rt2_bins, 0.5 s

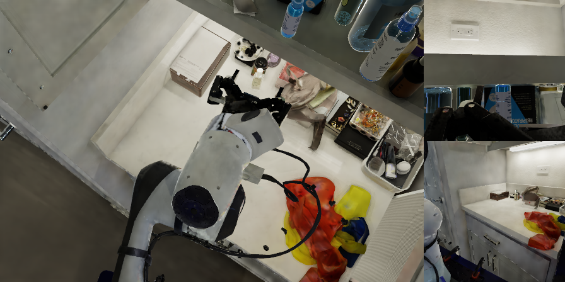R 635 -68 554, 88 -11 -47, 14 99 3, 87. Camera 243 -80 1290, 32 9 -94, 26 -96 0

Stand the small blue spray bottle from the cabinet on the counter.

0 146 116 152 127 125 128 0
